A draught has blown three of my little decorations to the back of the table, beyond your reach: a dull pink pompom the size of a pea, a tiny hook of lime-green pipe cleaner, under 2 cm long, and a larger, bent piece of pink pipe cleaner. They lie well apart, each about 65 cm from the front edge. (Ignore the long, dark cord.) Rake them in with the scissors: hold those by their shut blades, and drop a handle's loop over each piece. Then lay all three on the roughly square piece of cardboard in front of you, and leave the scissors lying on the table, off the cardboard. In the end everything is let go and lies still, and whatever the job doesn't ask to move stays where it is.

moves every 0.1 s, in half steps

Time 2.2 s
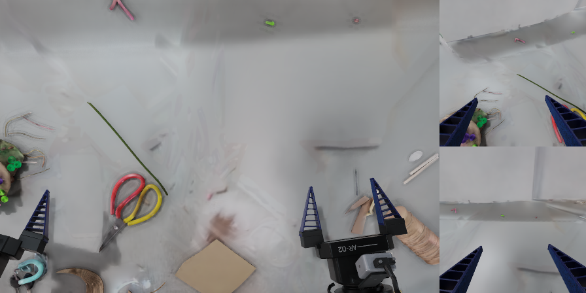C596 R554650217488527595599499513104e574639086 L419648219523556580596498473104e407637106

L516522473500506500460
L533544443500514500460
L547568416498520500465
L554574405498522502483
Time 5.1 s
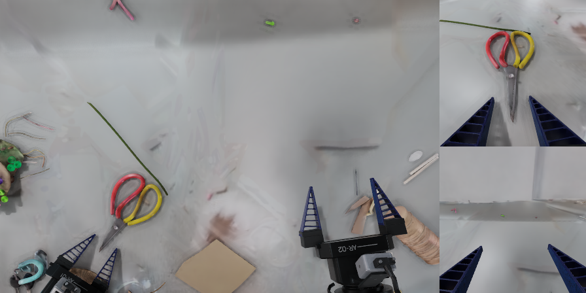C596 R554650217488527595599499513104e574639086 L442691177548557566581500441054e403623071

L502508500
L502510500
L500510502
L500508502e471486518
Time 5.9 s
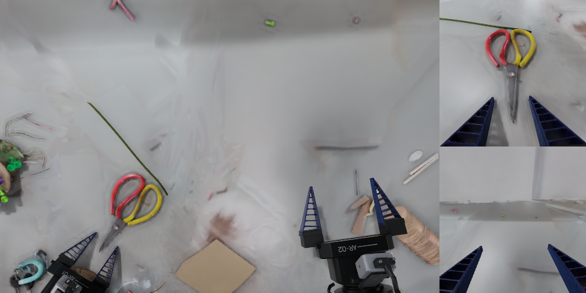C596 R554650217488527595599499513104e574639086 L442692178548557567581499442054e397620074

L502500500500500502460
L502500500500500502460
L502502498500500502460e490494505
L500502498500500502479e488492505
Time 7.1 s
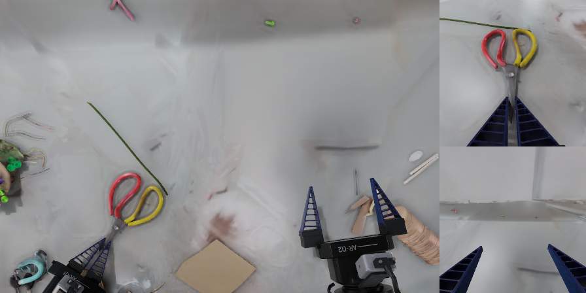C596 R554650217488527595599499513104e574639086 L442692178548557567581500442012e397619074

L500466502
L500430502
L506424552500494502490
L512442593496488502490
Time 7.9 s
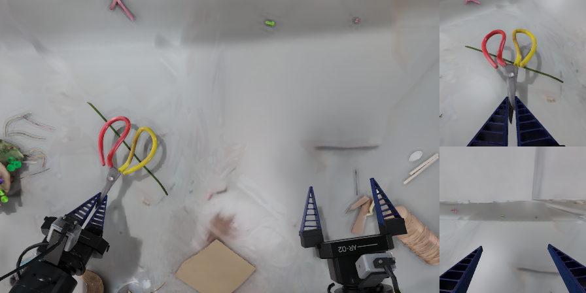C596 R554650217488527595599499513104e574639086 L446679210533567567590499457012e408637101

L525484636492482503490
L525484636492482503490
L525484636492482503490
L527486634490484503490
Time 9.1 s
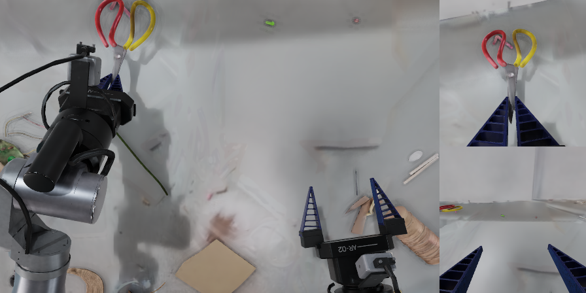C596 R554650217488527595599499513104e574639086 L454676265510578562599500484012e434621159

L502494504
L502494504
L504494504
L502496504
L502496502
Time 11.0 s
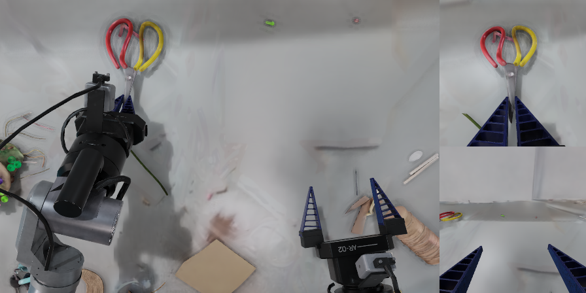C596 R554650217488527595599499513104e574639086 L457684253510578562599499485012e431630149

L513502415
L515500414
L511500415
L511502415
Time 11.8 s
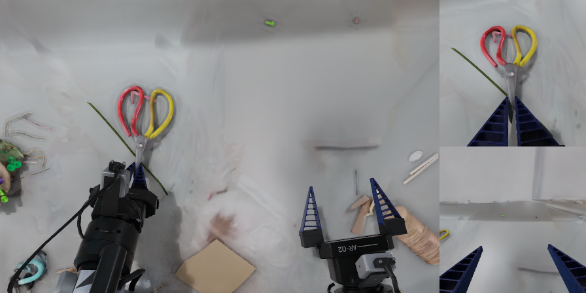C596 R554650217488527595599499513104e574639086 L462684220510577562599500484012e421641125

L506502471
L501502490
hold
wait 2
L505474508
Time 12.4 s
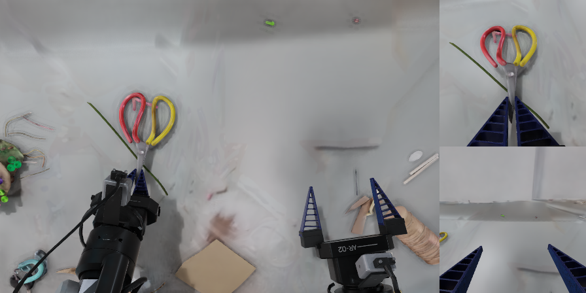C596 R554650217488527595599499513104e574639086 L462684217510578562599500484012e422642123

L509446515500498502490
L553458532512490499490
L593490537518484499490
L616518525516486499490e577504530
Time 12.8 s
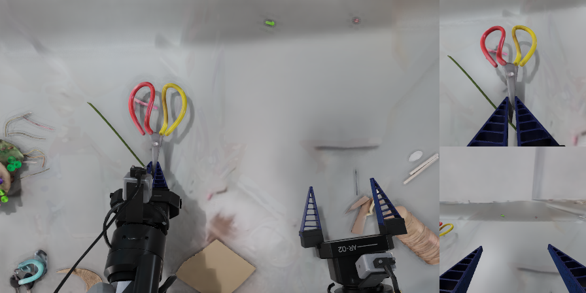C596 R554650217488527595599499513104e574639086 L474679223504573569600501494012e433642128

L613520529516484499490e573494536
L609524527516486501490
L607526527516486501490
L568540517508492501490e551484530
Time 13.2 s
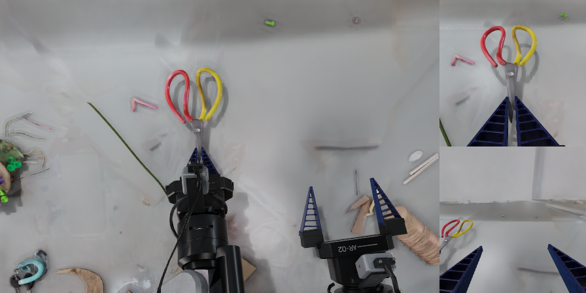C596 R554650217488527595599499513104e574639086 L495684229496564577600499506012e449641133

L535546507504498502490e512486529
L504542506
L504534502
L502518502
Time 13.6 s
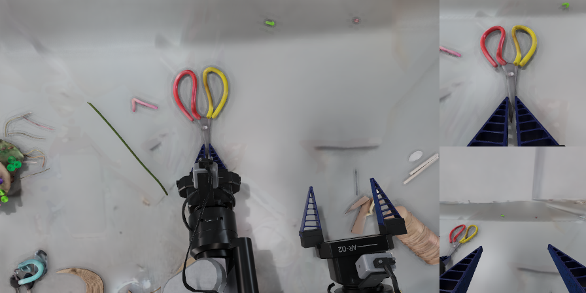C596 R554650217488527595599499513104e574639086 L497692230494563578600500507012e450639137

L504504500e493494513
L504502498e491494513
hold
hold
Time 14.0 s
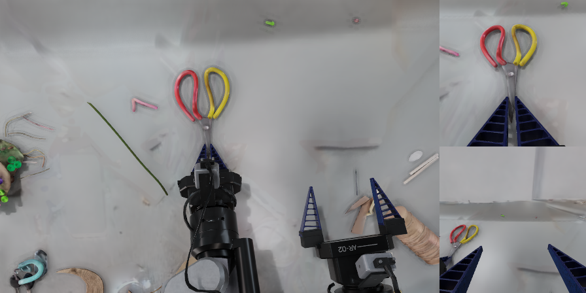C596 R554650217488527595599499513104e574639086 L498692230495563578600500507012e449639138

hold
hold
R500500500500500500460 L500500500498500500519
R500500500500500500460 L500500500498500500519
R500500500500500500465 L500500500500500500514
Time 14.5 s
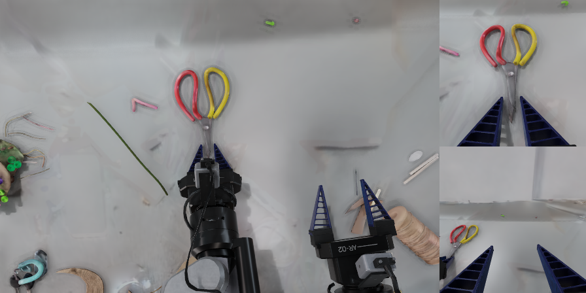C596 R554650217488527595599499513065e574639086 L497692229494563577600500507028e449638138

R500500500500500500484
R500500500500500500494
hold
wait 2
L498466500
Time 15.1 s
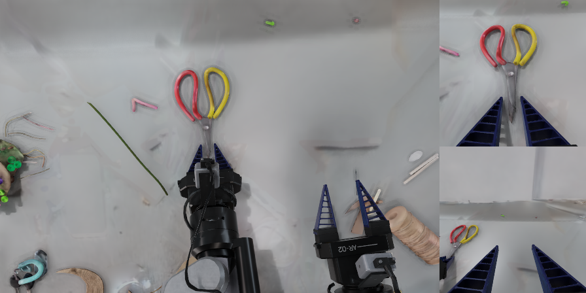C596 R554650217488527595599499513054e573640087 L497691229494563577600501507029e448638139

L496434500
R470518506490508501500 L459426495496502498500
R439536515478514500500 L421434486492506499500e401488520
R401544522472516504500e400532574 L392448481490506499500e381484514
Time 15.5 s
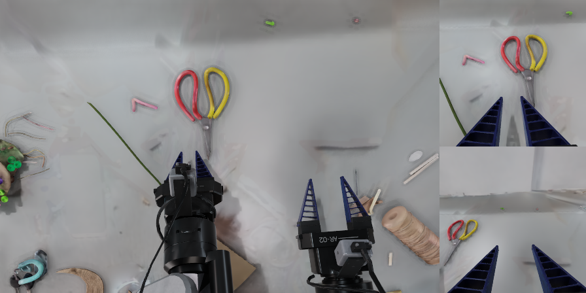C596 R547656219496538592600499504054e562644093 L485679227496568574600501504029e436637140

R390554525468520505500e405520590 L394448481490508499500
R378558526474512502500 L388456477488506497500
R425532518488502501500e491502557 L435472487494502498500e447490484
R476512504e528500528 L482488499e489500493
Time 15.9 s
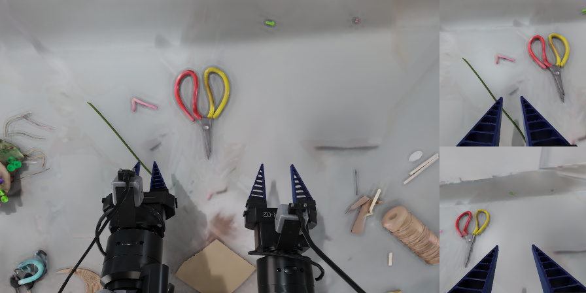C596 R530664223502551586600501497054e551646108 L469672223499572569600501500029e418634138

Re531498515 Le502502498
R451526510492504499500 L449482490494504500500
R405552522494498498500 L402468478488506501500
R425536514498492500500e499496538 L425474490e445480484
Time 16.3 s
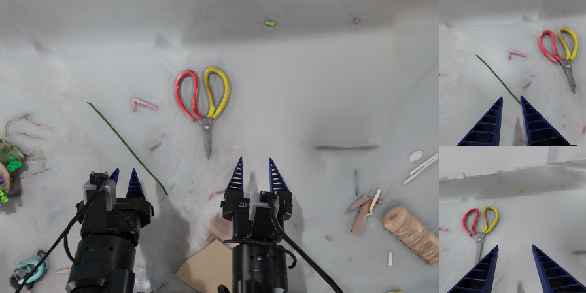C596 R519670225502553585600501496054e548645113 L458669221501576565600501498029e410631136

R484516501e533496529 L480488500e485494493
R455524514502496498500 L453482490494504498500
R405550522506486500500 L404468480490506499500
R431538512504488500500e505494534 L427472492e448472478
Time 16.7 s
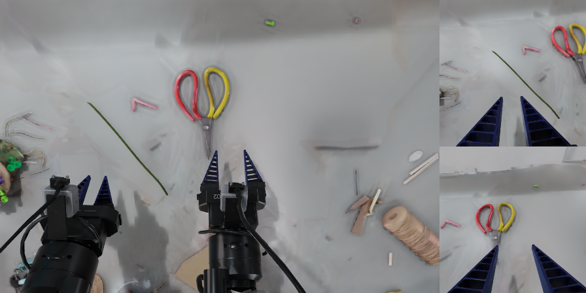C596 R507676228498551586600501502054e548644119 L445665218503579562600501495029e400626133

R439540511504488498500e511490541 L433474489494504500500
R443548517508488497500 L428474484490506499500
R456562508504490498500 L419470491494500500500
R484540501e503496518 L461486493
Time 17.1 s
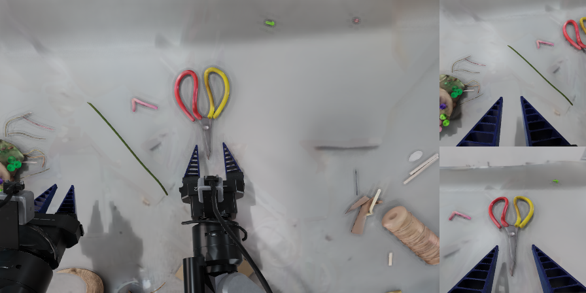C596 R498686230493548587600500508054e549643123 L432660215505582557600500492029e392620129

R496512498e509496515 L486494501
hold
hold
hold
R500506500
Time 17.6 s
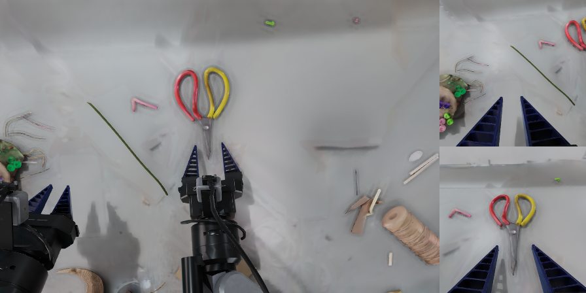C596 R498687230492548587600500509054e550643125 L432660215505582557600500492029e391619129

R498512500
R500510500
R498510498e522490528
R498512498e527488534
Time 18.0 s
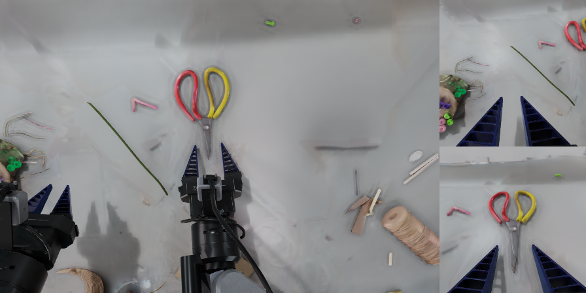C596 R498689230492548587600501508054e552642128 L432660215505582557600500492029e391619129

R498506500
R498508498
R500514500e512492519
R500510500e514490525
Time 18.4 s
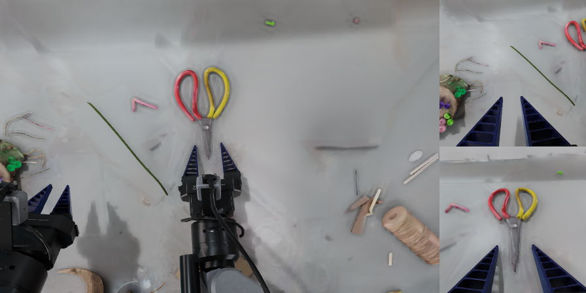C596 R498691230492548587600500509054e554641131 L432660215505582557600500492029e391619128

R500506502
R498508500
R500510500
R500500500
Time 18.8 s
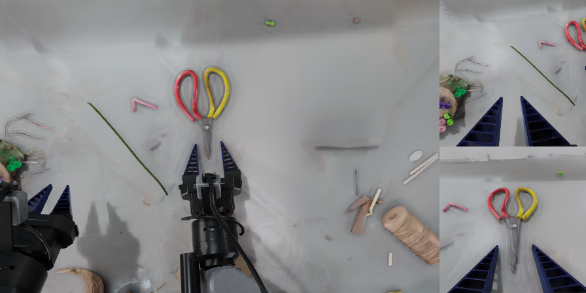C596 R498692230492548587600500509054e554640132 L432660215505582557600500492029e391619128

R500500500
hold
hold
hold
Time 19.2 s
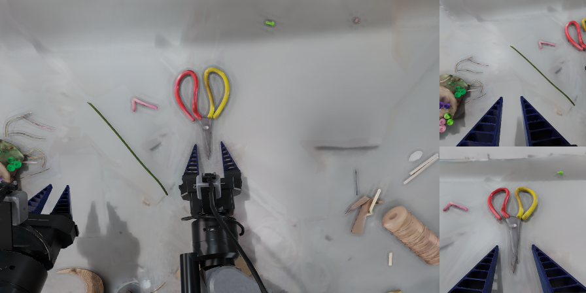C596 R498692230492548587600500509054e554640132 L432660215505582557600500492029e391619128

R500502500500500500460
R500502500500500500460
R500502500500500500461
R500500500500500502479e505496510
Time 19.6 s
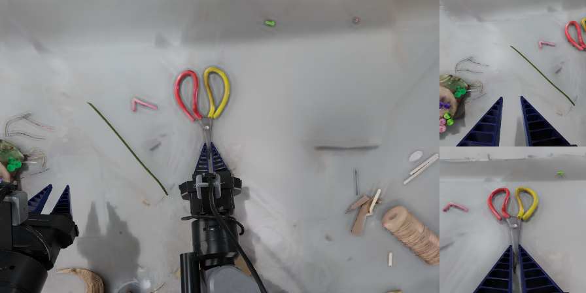C596 R498692230492548587600500509012e554640133 L432660215505582557600500492029e391619128

R500500500500500502488e507496509
R500502498500500498488
R500500498500500500488
hold
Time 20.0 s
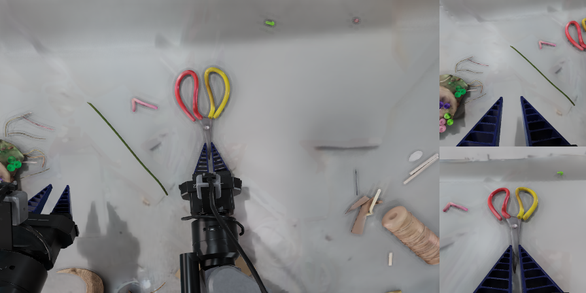C596 R498692230492548587600500509012e555640133 L432660215505582557600500492029e391619128

hold
hold
hold
R500470500
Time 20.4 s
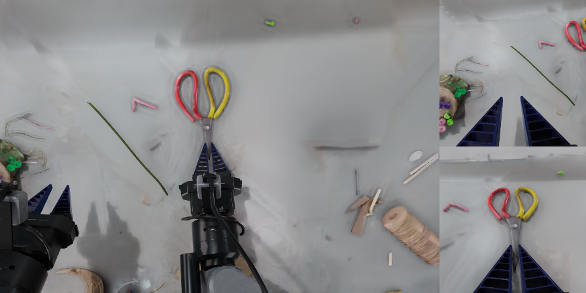C596 R498691230492549587600500509012e556639134 L432660215505582557600500492029e391619128

R500440500
R520426528498500500490
R544432553494500500490
R572454574494500500490e555458556
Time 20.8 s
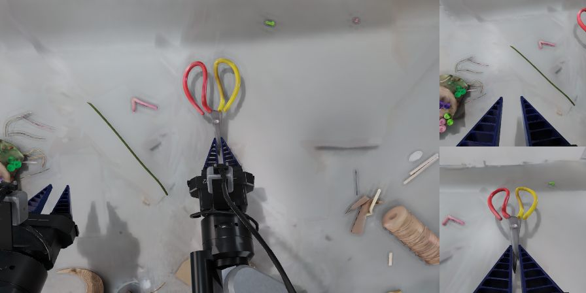C596 R504681235492553584600501510012e562635139 L432660215505582557600500492029e391619128

R581476582492498501490e555454556
R592484589492500497490
R587486587492500497490
R572488570494500498490
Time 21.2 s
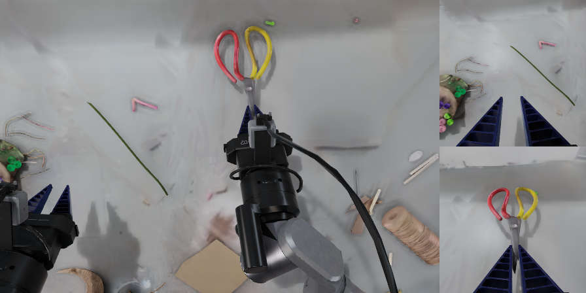C596 R521680251491560579599500511012e570626149 L432660215505582557600500492029e391619128

R559488555494502498490
R529492530
R511488515
R498494504
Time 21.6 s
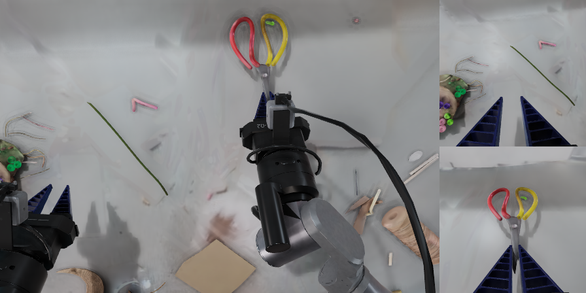C596 R527679256492562578599500510012e572623152 L432660215505582557600500492029e391619128

R498494504
R498494504
R498494504
R500496504
R500496502
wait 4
R498514520
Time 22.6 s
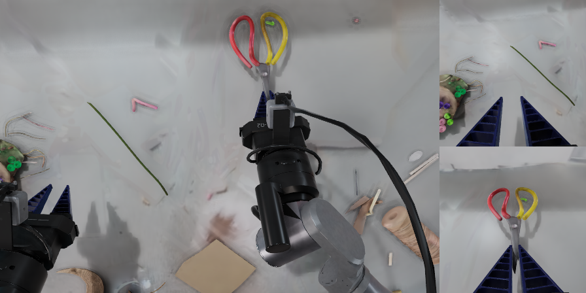C596 R526679258492562578599500511012e571623153 L432660215505582557600500492029e391619128

R497530542
R500542528
R505546508
R504530480
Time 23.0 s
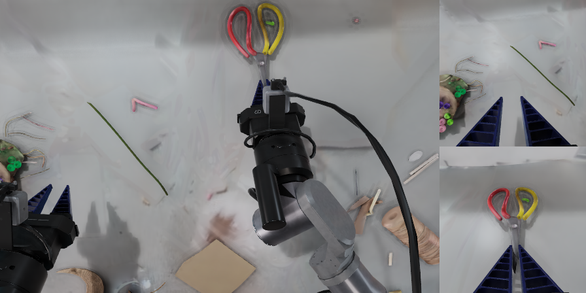C596 R526685262492562578599500511012e566623154 L432660215505582557600500492029e391619128

R507514459
R507506435
R507506417
R507506409
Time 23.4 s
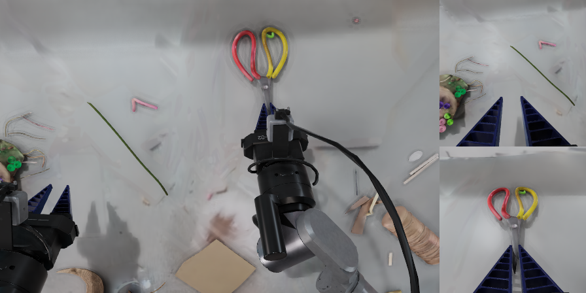C596 R528686248492562578599500510012e574628145 L432660215505582557600500492029e391619128

R507506409
R506506407e536530427
R504506407e530528425
R508506407
